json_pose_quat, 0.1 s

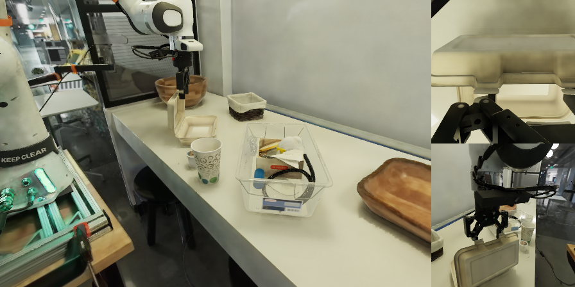R 523 64 171, -5 2 -100, 71 70 -2, 77. Camera 28 -699 410, 57 68 -46, 75 -66 -5
{"arm": {"position": [0.523, 0.064, 0.171], "rotation": [0.028, -0.385, -0.923, -0.002], "gripper": 0.077}}

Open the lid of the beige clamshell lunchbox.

{"arm": {"position": [0.518, 0.065, 0.176], "rotation": [0.011, -0.397, -0.918, -0.006]}}
